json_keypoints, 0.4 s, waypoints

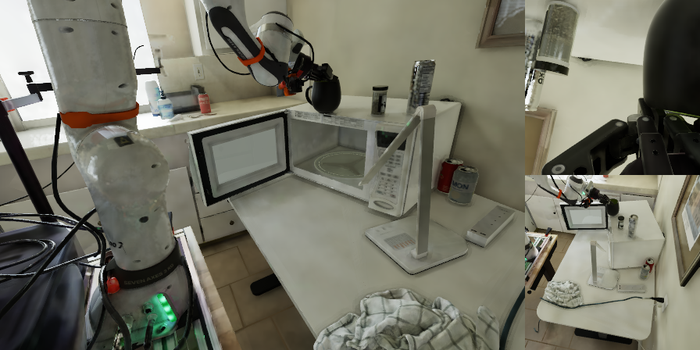R 671 262 425, 91 -12 -40, 5 98 -19, 6. Camera 57 -472 518, 36 83 -42, 90 -43 -9
{"arm": {"points": [562.3, 276.4, 473.6, 670.5, 248.7, 427.8, 671.9, 274.3, 422.9]}}

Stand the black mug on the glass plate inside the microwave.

{"arm": {"points": [560.4, 277.0, 503.1, 669.0, 251.9, 457.4, 670.1, 271.9, 453.6]}}
